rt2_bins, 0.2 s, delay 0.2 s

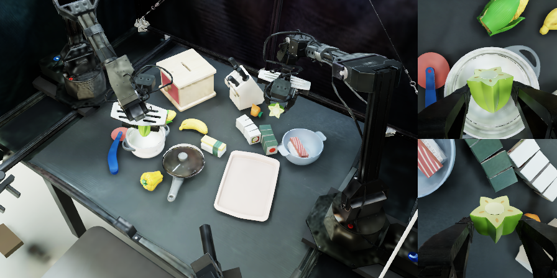R 223 -134 93, -20 0 -98, -28 96 5, 43. L -57 152 78, 39 23 -89, 44 -90 -4, 40. Camera -605 -449 915, 55 37 -75, 57 -82 1

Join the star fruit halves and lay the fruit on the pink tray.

0 105 139 147 157 129 127 255 126 106 144 102 124 120 255
